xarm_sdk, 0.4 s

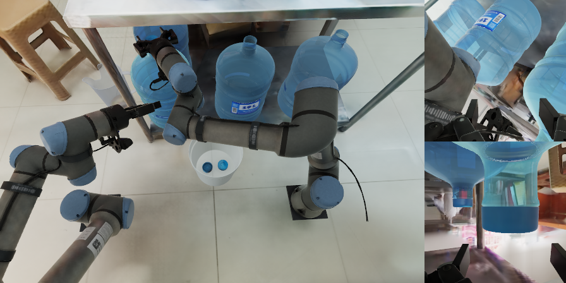R 545 167 614, 88 44 -19, -45 89 -2, 84. L 274 154 551, 60 -66 -44, 34 72 -61, 67. Camera -167 -26 1181, 43 -2 -90, -5 -100 0
right.set_servo_cartesian([544.7, 166.9, 613.9, -175.0, 79.1, -148.4])
right.set_gripper_position(820)
left.set_servo_cartesian([274.4, 153.6, 550.6, -125.9, 41.4, -163.2])
left.set_gripper_position(653)

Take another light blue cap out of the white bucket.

right.set_servo_cartesian([478.8, 127.0, 585.5, -153.8, 60.8, -117.5])
right.set_gripper_position(815)
left.set_servo_cartesian([274.5, 153.5, 550.5, -125.9, 41.4, -163.2])
left.set_gripper_position(657)
